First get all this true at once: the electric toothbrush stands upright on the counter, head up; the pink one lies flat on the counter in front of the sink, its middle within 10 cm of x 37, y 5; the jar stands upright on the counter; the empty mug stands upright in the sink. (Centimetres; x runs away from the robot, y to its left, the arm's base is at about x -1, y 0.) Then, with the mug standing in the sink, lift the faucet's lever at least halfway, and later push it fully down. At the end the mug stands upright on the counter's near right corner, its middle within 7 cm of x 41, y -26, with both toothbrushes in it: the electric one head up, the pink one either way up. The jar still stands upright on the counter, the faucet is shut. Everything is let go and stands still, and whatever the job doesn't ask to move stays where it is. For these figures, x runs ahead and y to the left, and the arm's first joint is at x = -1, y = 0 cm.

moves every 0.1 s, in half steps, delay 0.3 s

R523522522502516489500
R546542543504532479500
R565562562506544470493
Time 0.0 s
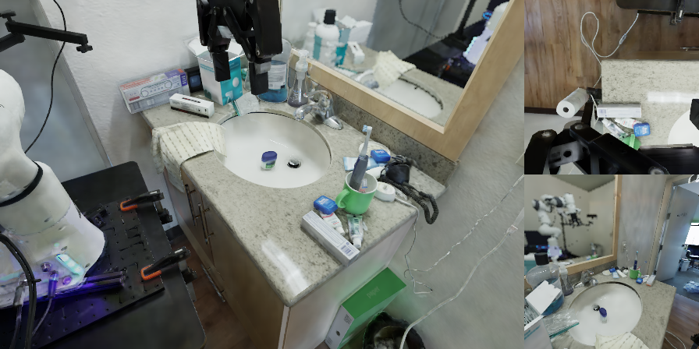C544 R496558341508597478443523579089e376493325

R573574570507550466493
R577578569507554466491
R580576564506554464500
R581572560504556464494
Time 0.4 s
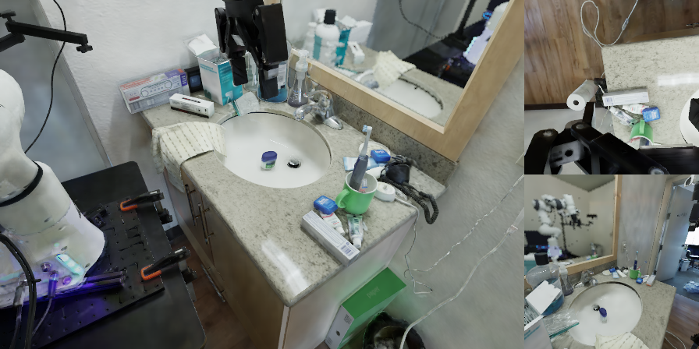C544 R502563347515597479457526587084e378492327

R583570560504556464500
R583570560504554464494
R585572561504554462500
R585572561506554462494
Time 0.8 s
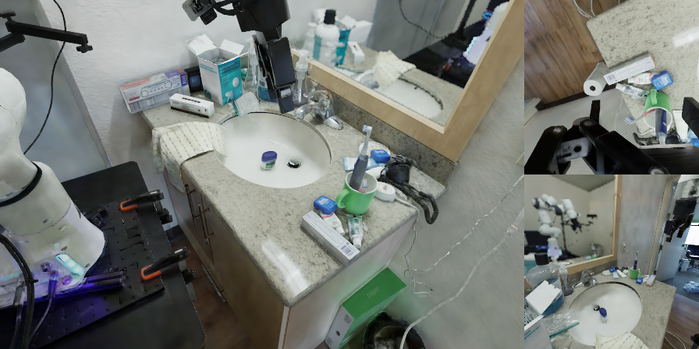C544 R514575360527593477491526596075e387490334

R588572565506554462500
R592568566508554463494
R597568569508554463500
R599568570508554463493
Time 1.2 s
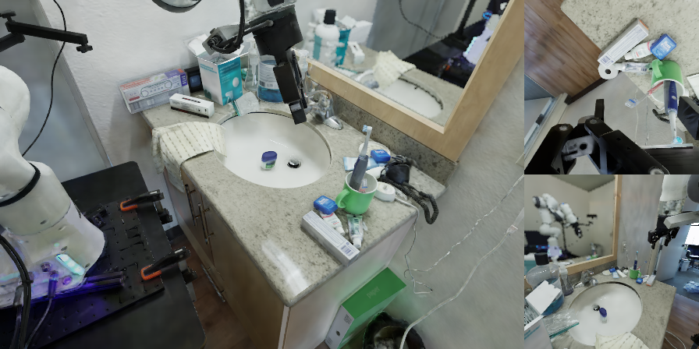C544 R523585368536589471518523596070e397489340

R602570574508554463500
R600572574508556463494
R600572572508556463500
R577550553504540472500
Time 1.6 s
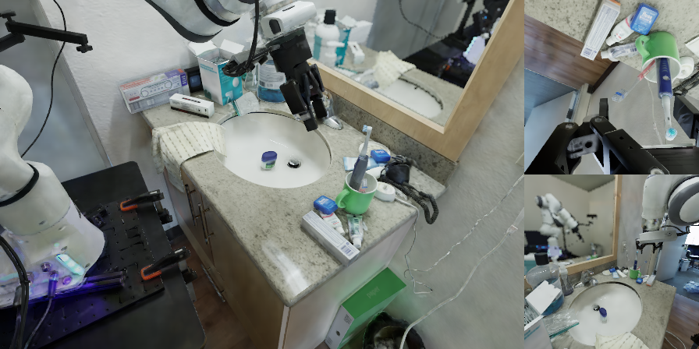C544 R533595378544582464546514588063e413490347

R553528535500524484500
R534506515498514492500
R521490504499508494500
R514484499497504495500
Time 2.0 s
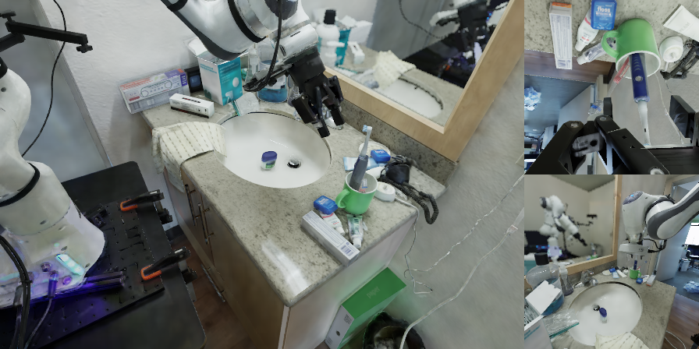C544 R545607388547577457567501574058e431496353

R508486498497504497500
R504492499
R502496502
hold
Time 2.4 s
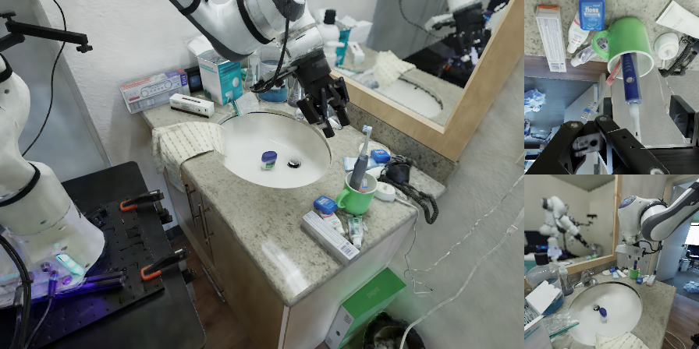C544 R547606388547576455569500572058e434498354

hold
hold
hold
hold
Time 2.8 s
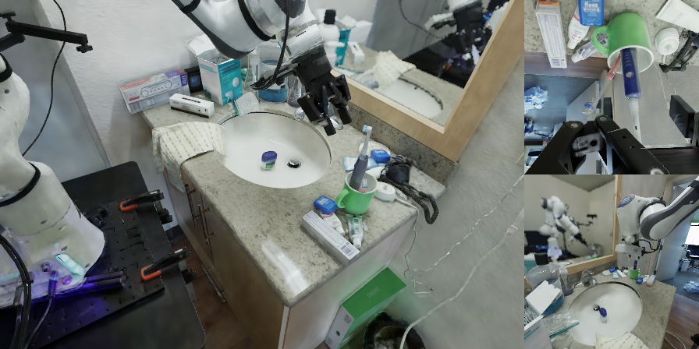C544 R547605389547576454570500571058e434498354

hold
hold
hold
R502506489497482497500
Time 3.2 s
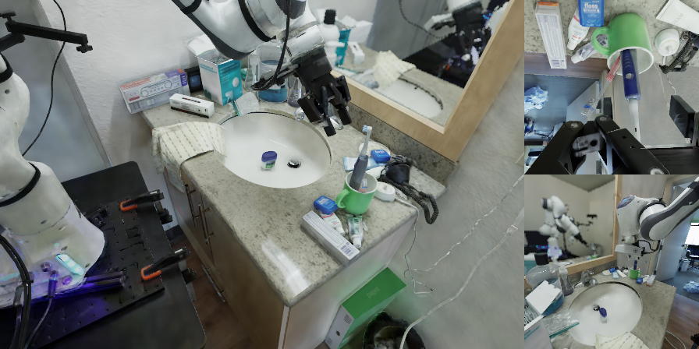C544 R547606389547576454570500571058e434498354

R504514481496462493500
R500522473496448493500
R491526461498442492500
R484522454498438492500
R478516458498438492500
R486522462499452496500
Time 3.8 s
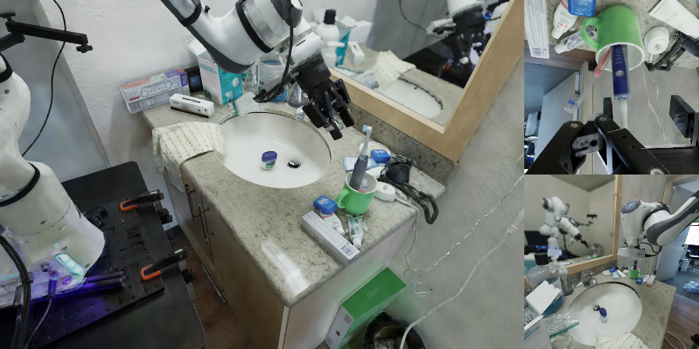C544 R551608388557572461557500582058e434498353

R493530469500466500500
R509538477502480502500
R523548485505488503500
R533554491505494503500
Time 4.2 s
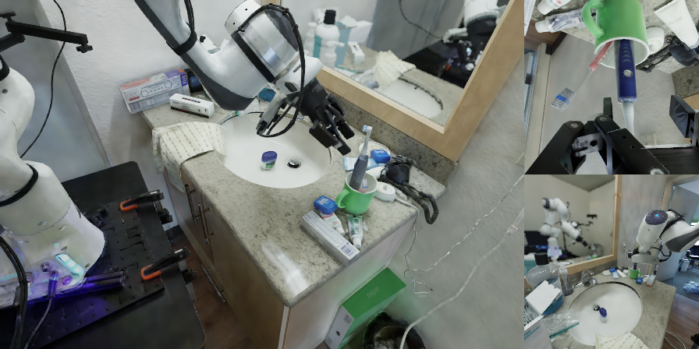C544 R553612382570567476531501595058e433496349

R540556495507496505500
R538550498507496505500
R533544499507496505500
R520530500507496505500
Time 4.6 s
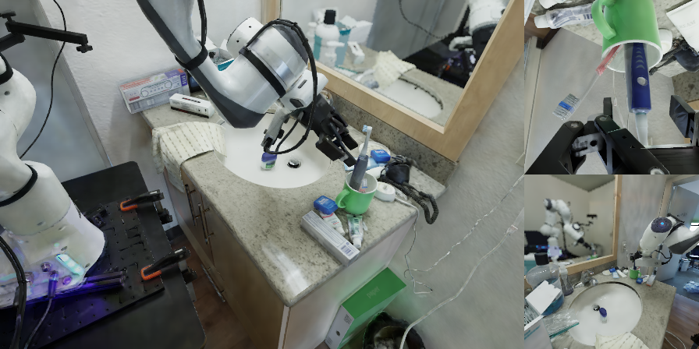C544 R557618378572566479526502596058e438499348

R511518502507496505500
R502510502507496505500
R498504500507496503500
R496504501505496503460
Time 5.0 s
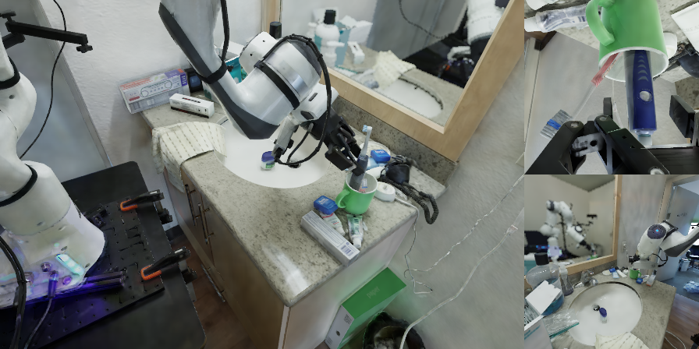C544 R561623378571567479526502596058e443502349

R496506499505496503460
R496506499505498503460
R496504499503498503460
R498504498502500502465
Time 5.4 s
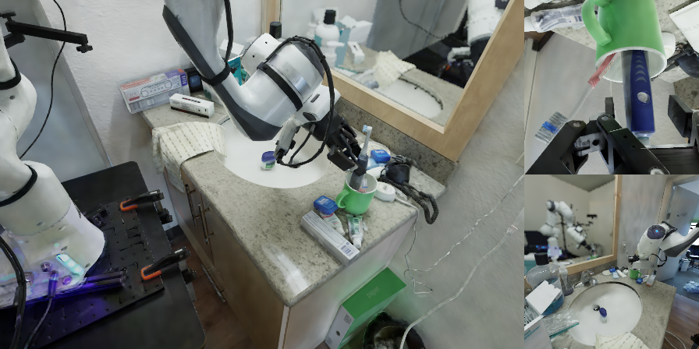C544 R562623378572567480525501597050e444503349

R498502500500500502475
R500468500500500500475
R502434500500500500475
R503402497
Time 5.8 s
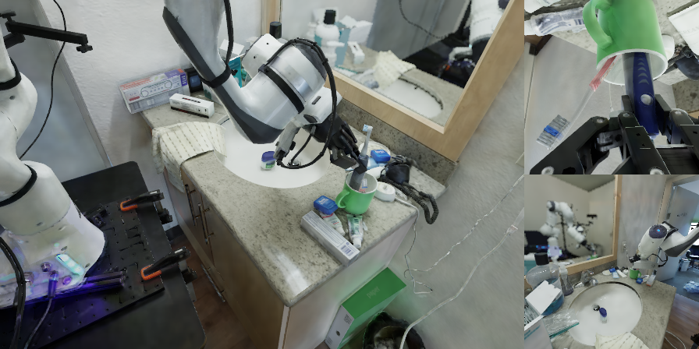C544 R562623378571568482525500597025e444502348

R503376493
R500364490
R495364487
R487404487
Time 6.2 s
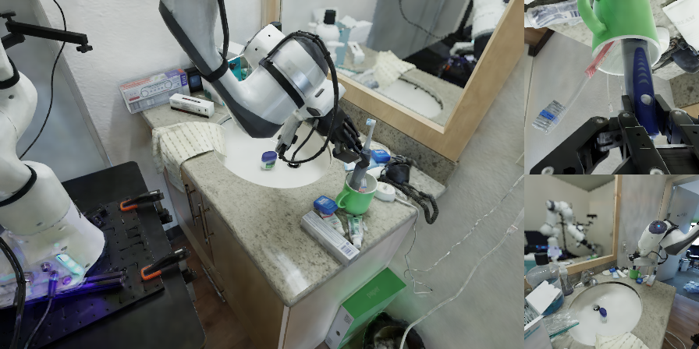C544 R563618379571569483525498597025e442501348

R481444486495498503490
R477476489495498503490
R477492491495500505490
R482494492497500505490
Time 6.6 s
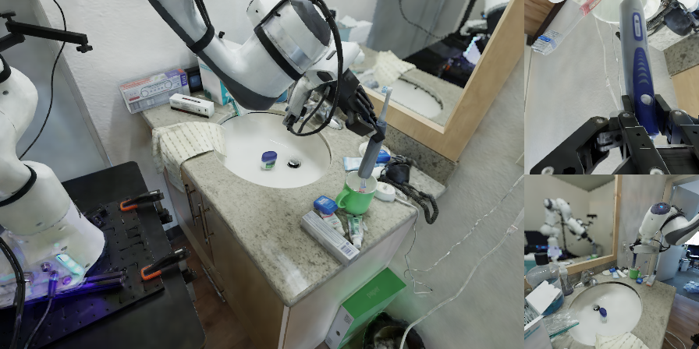C544 R566600379572567483525497597025e434497346

R484492491
R486488493
R489490494
R493492497
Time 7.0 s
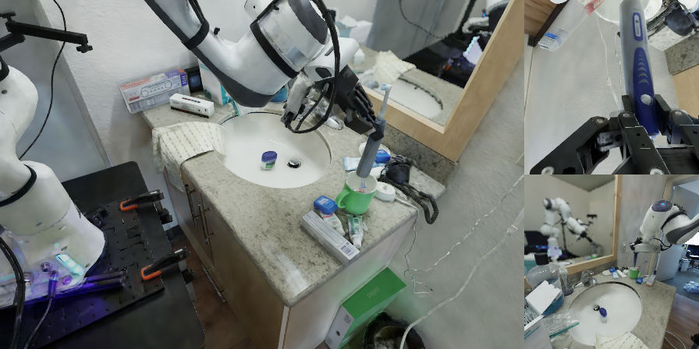C544 R564600378571568483525498597025e432496346

R496496499
hold
hold
R504504499
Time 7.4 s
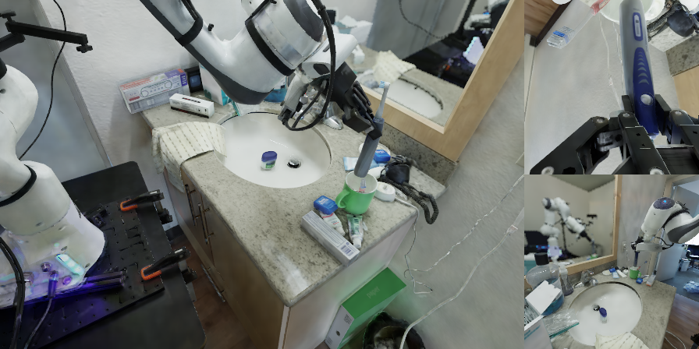C544 R562598377571568483524499597025e430495345

R504502499
R504502499
R504502501
R504502501
R504502501
R504502501
R504502501
R510504555500496500490
R515504607500492500490
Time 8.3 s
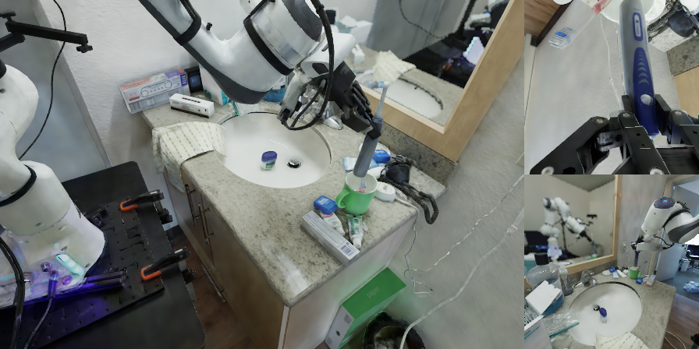C544 R562598377571568482524500597025e430495345

R524506655500488500490
R529508678500486500490
R534510683498484500490
R537512680498484500490
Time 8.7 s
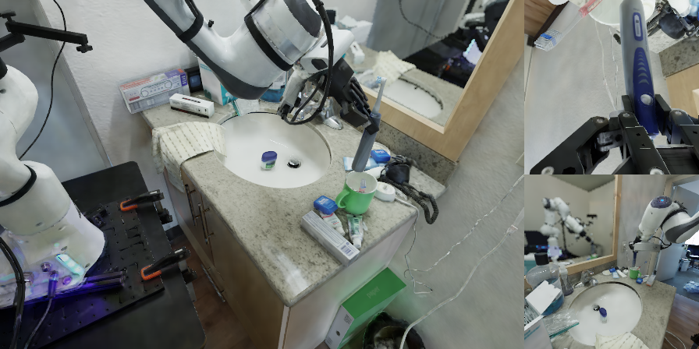C544 R562598384571569484523499597025e432496347

R541514677498484498490
R543516677500484498490
R541540661500486498490
R538564647500488500490
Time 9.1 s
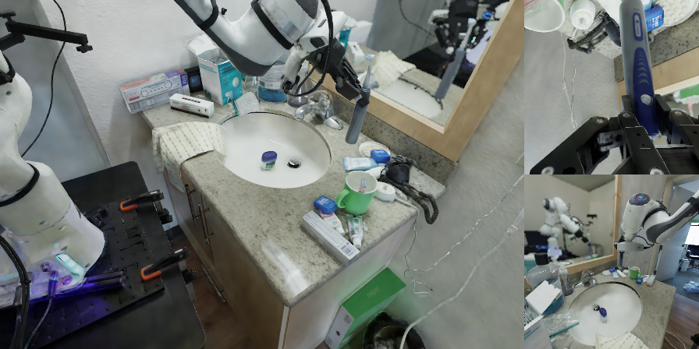C544 R564598411572569489515500599025e438500354

R534598599498494500490
R530622561
R527616531
R526600515501500494490
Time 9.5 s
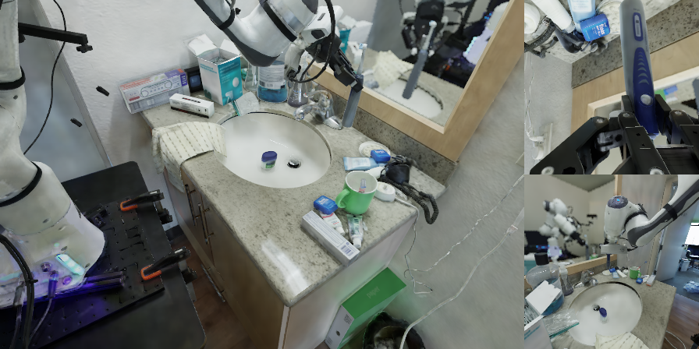C544 R567605436572569495508499600025e448509363

R523568513502500491490
R520542516504498491490
R516518517504496491490
R514504517505496493490
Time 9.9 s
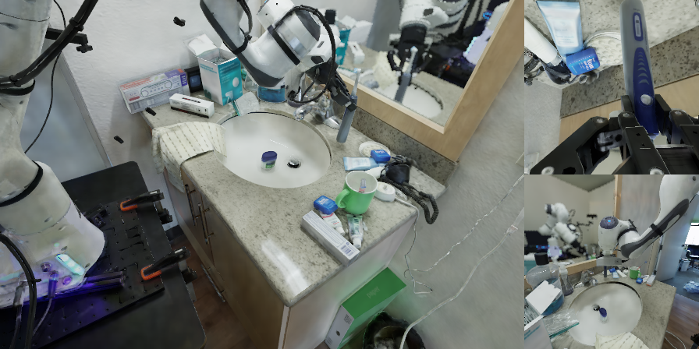C544 R568623437570571493509502600025e455517367

R510500516505496493490
R508500517505496493490
R503502514503498495540
R498502509503498495540
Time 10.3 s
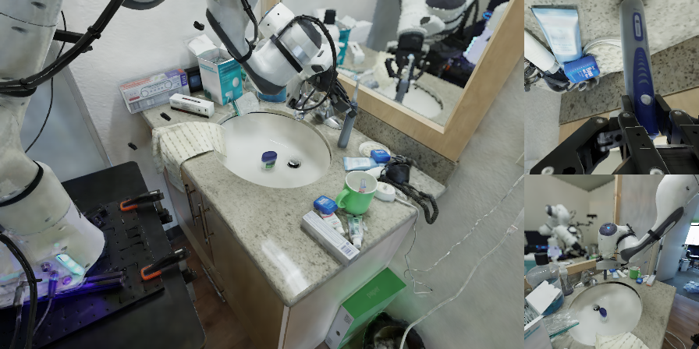C544 R569625437571570493509502600025e456520368

R499502506503498495540
R499502506503498495532
R499502504503498495523
R499502504503498497514
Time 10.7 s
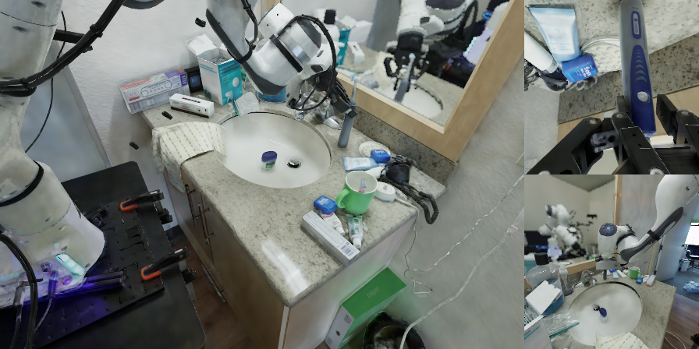C544 R569625438572569493508501600043e456520369

R499504504
R498504502
R498504502
R496504501
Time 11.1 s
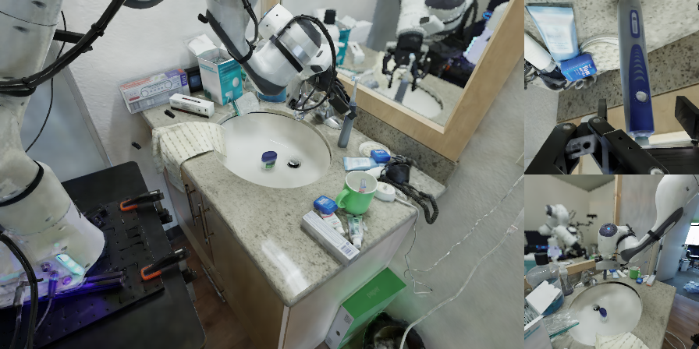C544 R569625438572569494508501600067e456520369

R496504501
R496504499
R498502498
hold
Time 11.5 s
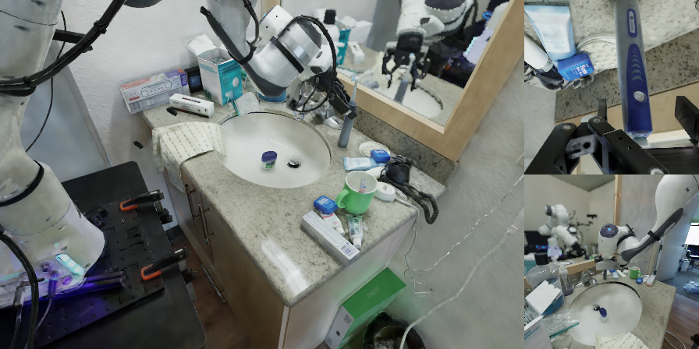C544 R569625439573568495507499600067e456520370

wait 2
R454470498498490500500
R409438497498480500500
R402430474489468506500
R411428448479464515500
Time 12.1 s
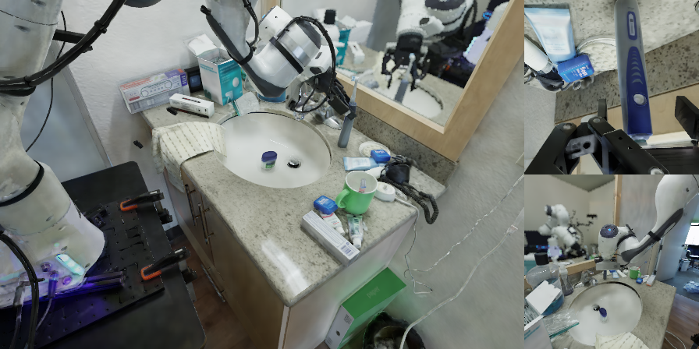C544 R568625439573568496506499600067e454518369

R439444419466458522494
R460464402459456527494
R475480397455454530493
R481490402456452532500
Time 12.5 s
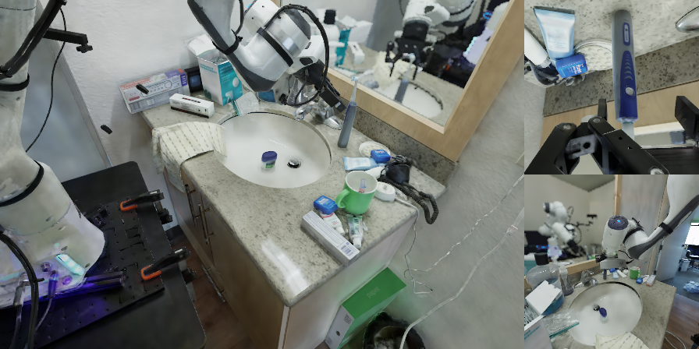C544 R559618438571571503492504600066e449511365

R481494406456450532495
R484492409458450532500
R484492407456450532495
R484490407454450533500
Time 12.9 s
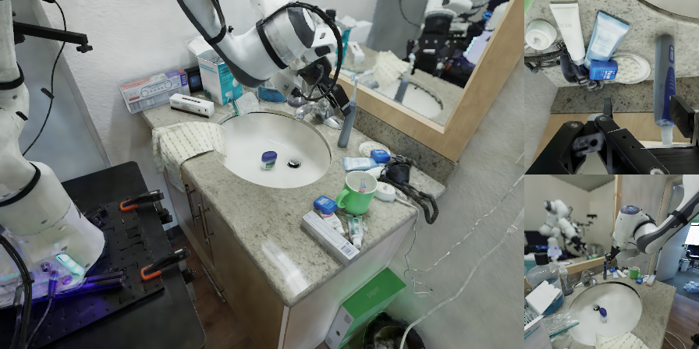C544 R557615424560580501470521593058e445505357

R482490408454450533495
R482490410454450535500
R482488410454452535495
R487488413456452534500
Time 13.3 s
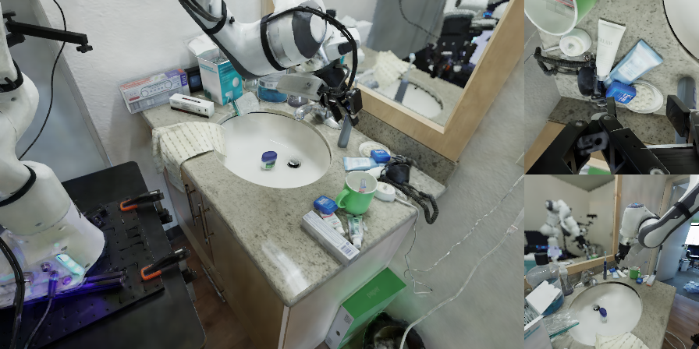C544 R557615408546588495443535574052e445503351

R491486414459452536495
R492486416459452536500
R494486417459452538495
R495486419459452538500
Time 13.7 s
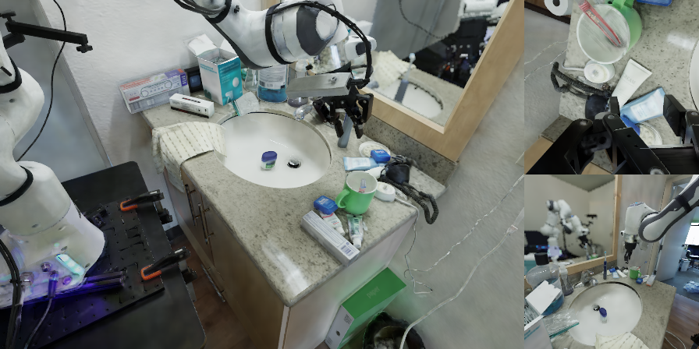C544 R556615395537592484425539554046e444502348

R495488421459452538495
R499492420461452537500
R503496446472464529500
R506498470484476520500
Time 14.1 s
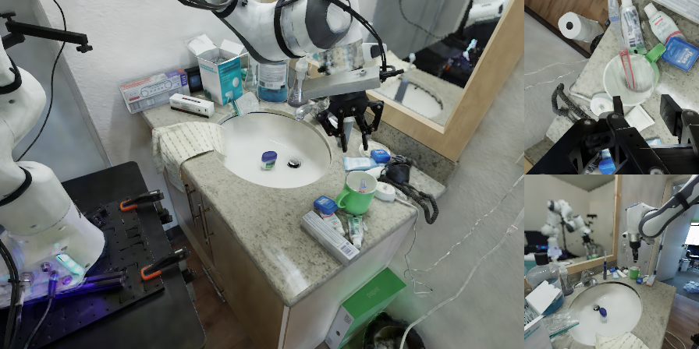C544 R556614381528591471410536527041e444502346

R506500490492486512500
R503498497496492509500
R504496499497494507500
R504496499497496507500
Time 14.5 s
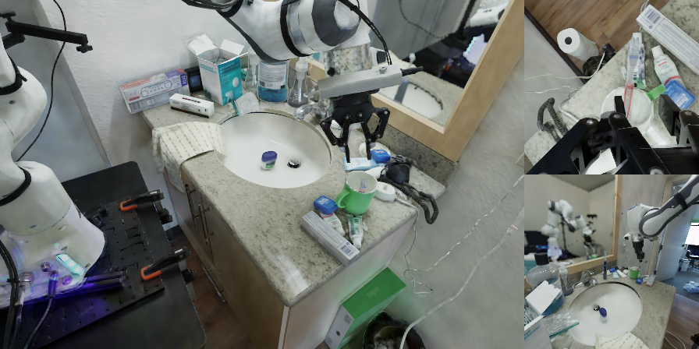C544 R555614373523590463404528507039e445503346

R504498501499496506500
R503500503
R501502504
R499502504
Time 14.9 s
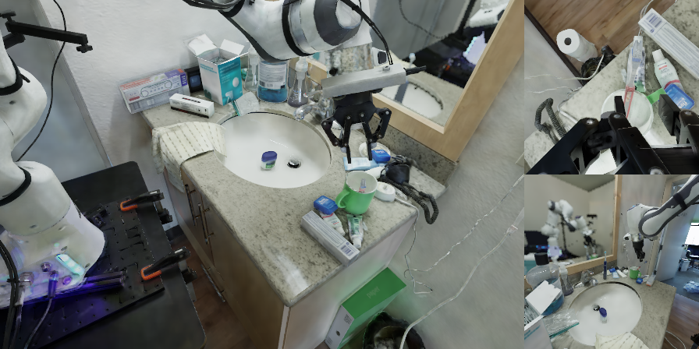C544 R556613372522590462404526505039e446503346

R497500503
R497500503
R494500501
R496500501
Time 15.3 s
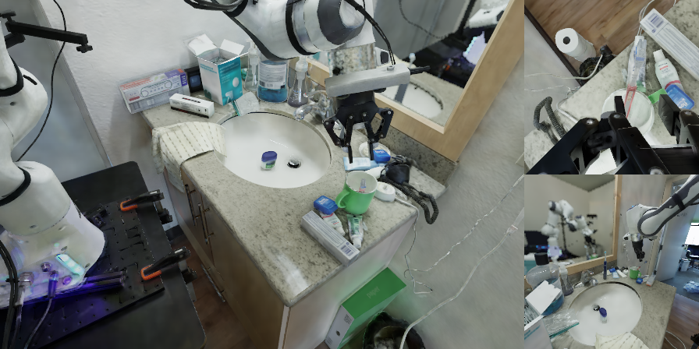C544 R556613372521590462403525504039e447504346

R505536485498508500496
R513570466496516501500
R518586461496518501495
R526588461496518499500
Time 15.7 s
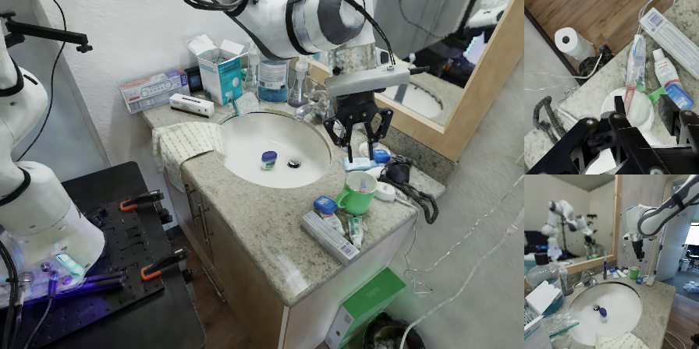C544 R556614373521590462403524504038e447504345

R528570471495512495500
R527550482494508493500
R523526491496504491500
R520510498496504491500
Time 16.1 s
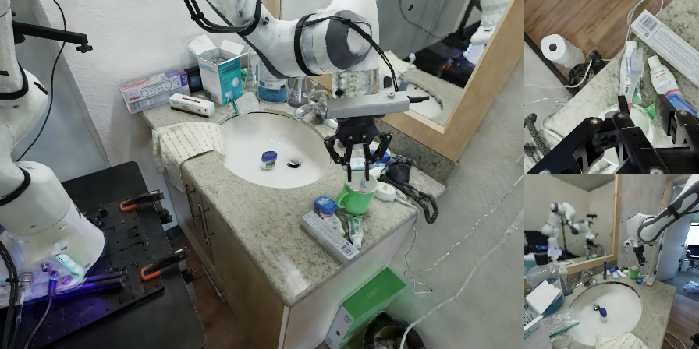C544 R556625367514591460403520511032e452508345

R518500500495502489500
R516498500495502489500
R515500501496502491468
R514502499496502491468
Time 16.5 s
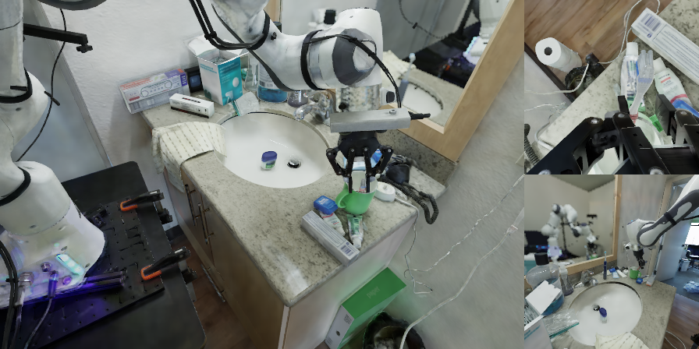C544 R558630365513591460403519513032e456512344

R513504501498502492471
R509504502499500494481
R504504501499500496490
R504504499500500498491
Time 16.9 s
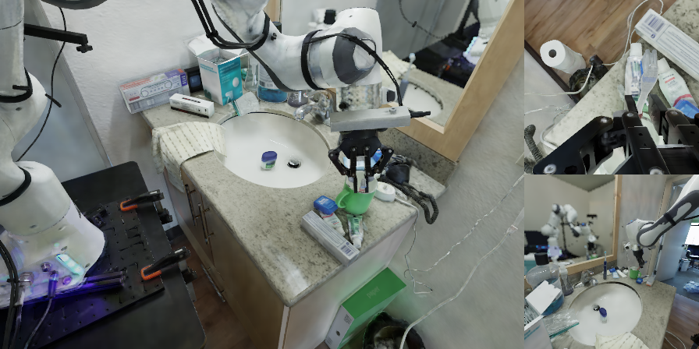C544 R559629365515590458403522513015e456512345

R502504500502500498491
R502504500
R492480490
R481456478
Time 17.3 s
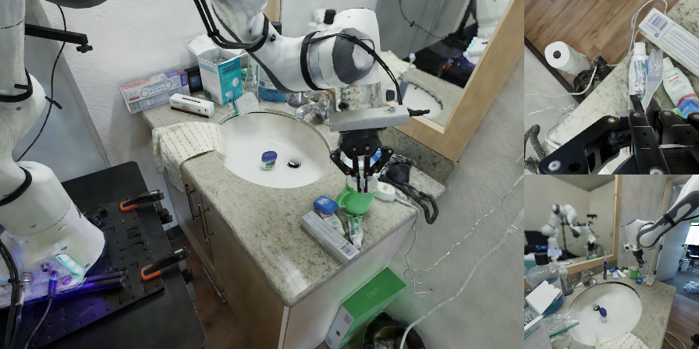C544 R560629365516589458404524513010e456512346

R475428469
R465402461
R460364458
R456334456501498506491
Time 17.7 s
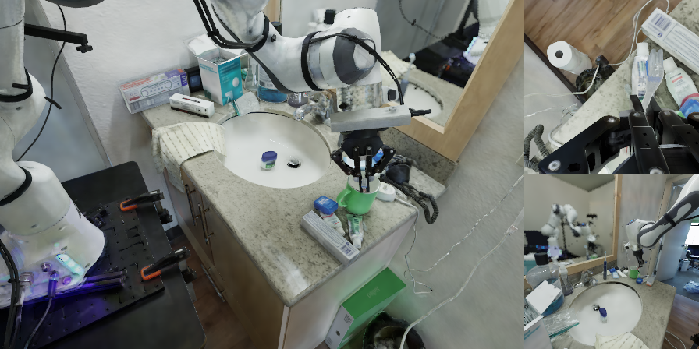C544 R560628364517589458404525514010e455511345

R456368467500498508491
R454414479500496510491
R455464491500496510491
R460494496501496512491
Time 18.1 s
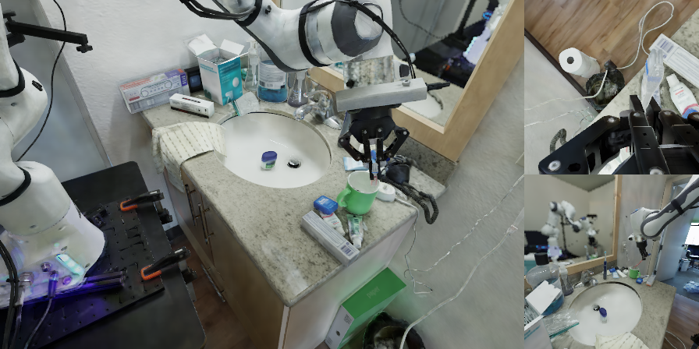C544 R561611359520589458405528515010e448505344

R464502496501498512491
R469498497500498510491
R477494497502498508491
R483490498
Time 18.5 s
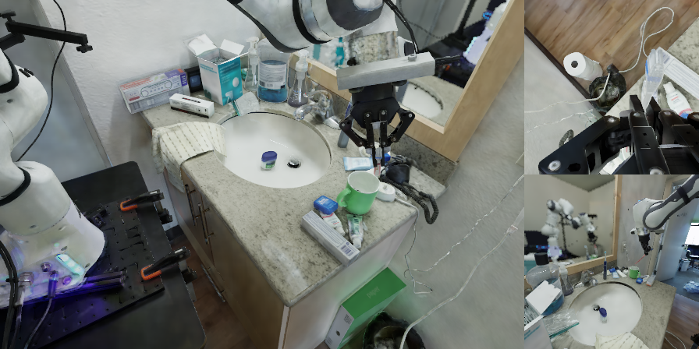C544 R558604358519589457405527514010e442501344

R489490496
R493494497
hold
hold
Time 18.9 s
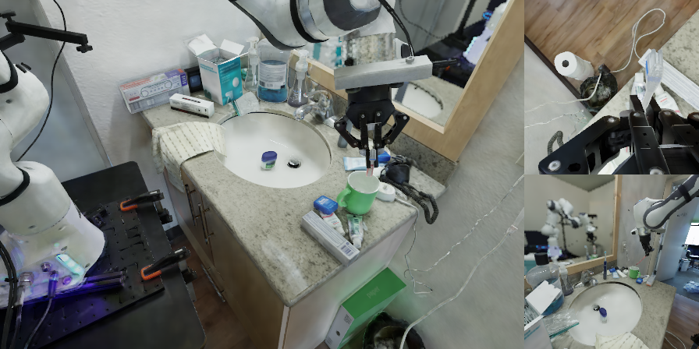C544 R556603358516589458404524513010e441500343

R502502502
R504502501
R504502501
R504502501
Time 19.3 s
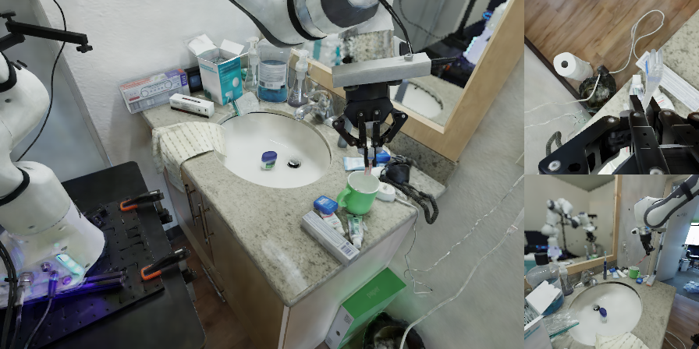C544 R555603357516589458404523513010e440500343

R504502501
R504502501
R504502501
R504502501
R464510520514488507491
R420520538530476514491
R384530550541464520491
R363532547545458519491
R356538542545456517491
R353546540545456517491
R355556540545456517491
